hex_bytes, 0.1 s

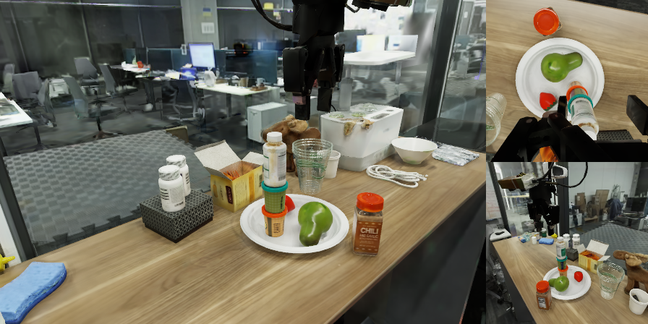R 107 115 492, 0 100 0, -65 0 -76, 60. Camera 376, -1 37 93, 100 4 0

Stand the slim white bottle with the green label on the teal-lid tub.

7FB7FB7FD800800800479
